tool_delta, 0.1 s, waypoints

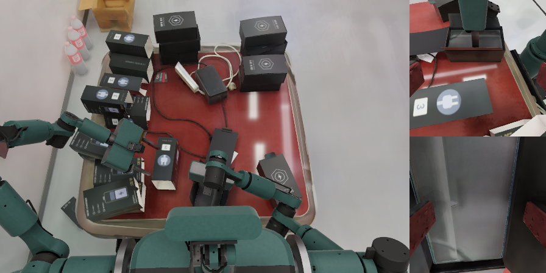R 5 1086 356, -10 99 2, -96 -10 25, 68. L -183 935 394, 74 64 -19, -25 0 -97, 86. Camera 1183, -1 89 46, 100 1 0

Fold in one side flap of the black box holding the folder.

R500501494500500500499 L500500500500500500501
